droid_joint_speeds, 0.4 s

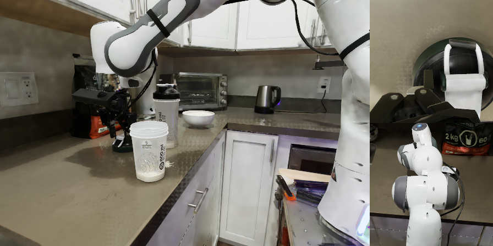R joints -5 27 11 -102 -18 130 111, 665 21 45, 5 -15 -99, 100 -7 6, 61. Camera 238 526 245, 35 -91 -23, -93 -36 1

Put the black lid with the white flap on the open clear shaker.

[0.00, 0.00, 0.00, 0.00, 0.00, 0.00, 0.00, 0.97]
